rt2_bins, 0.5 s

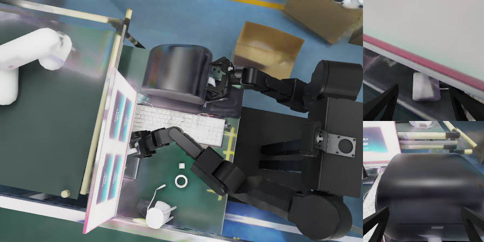R 373 -233 203, 92 0 -38, -1 -100 -2, 99. L 635 104 58, 73 36 -58, 44 -90 1, 71. Camera 424 126 1260, 2 -15 -99, -98 -19 1

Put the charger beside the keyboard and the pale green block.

0 128 128 128 128 128 128 2 130 132 116 131 125 130 72
